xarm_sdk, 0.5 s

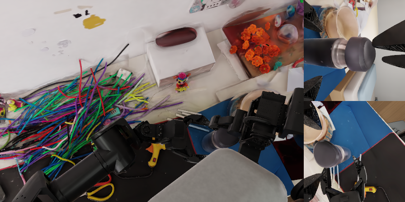R 197 -200 258, -1 -1 -100, 65 76 -1, 92. L 202 -177 146, -37 -86 -34, -92 39 3, 92. Camera 179 46 1004, 24 -9 -97, -34 -94 0
right.set_servo_cartesian([196.8, -199.8, 258.2, -179.2, -0.2, 139.2])
right.set_gripper_position(850)
left.set_servo_cartesian([201.7, -177.5, 145.5, 175.6, -70.1, -108.6])
left.set_gripper_position(850)

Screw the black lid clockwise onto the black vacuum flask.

right.set_servo_cartesian([197.6, -199.4, 275.9, -179.5, 0.0, 139.4])
left.set_servo_cartesian([215.9, -154.8, 164.4, 178.5, -70.7, -111.3])
